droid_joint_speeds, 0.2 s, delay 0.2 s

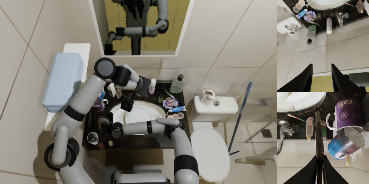R joints -60 1 -80 -102 -80 6 -90, 424 197 190, 73 1 -68, 1 100 2, 9. L joints -118 36 -63 -73 -3 -78 -65, 389 -3 547, 39 -24 -89, 45 89 -4, 28. Camera -4 27 1196, 49 -3 -87, -3 -100 1

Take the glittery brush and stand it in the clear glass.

[-0.09, -0.20, -0.02, -0.03, 0.31, 0.06, -0.02, 1.00, 0.00, 0.00, 0.00, 0.00, 0.00, 0.00, 0.00, 0.67]
